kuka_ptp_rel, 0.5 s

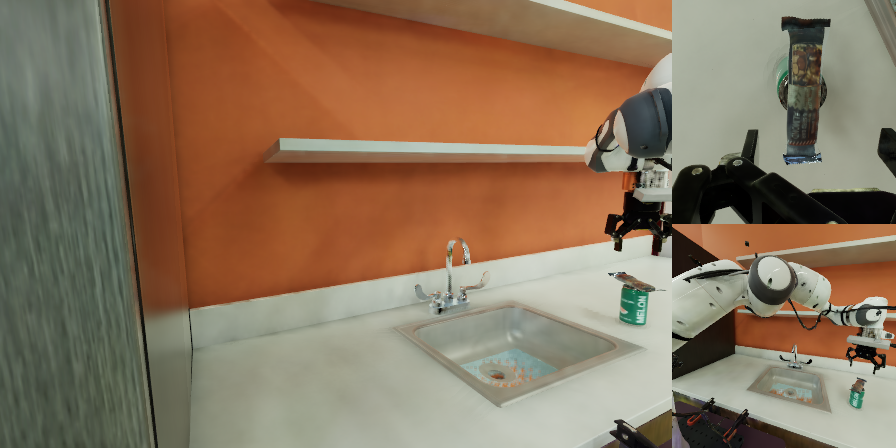R joints -45 50 -17 -59 14 108 -29, 449 -631 202, 1 -1 -100, 55 83 0, 84. Camera -45 457 415, 92 -38 -13, -38 -92 -3

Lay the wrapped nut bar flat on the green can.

PTP_REL {A1 0.06, A2 0.10, A3 -0.15, A4 0.19, A5 0.12, A6 -0.20, A7 0.01}
GRIP(83.4)
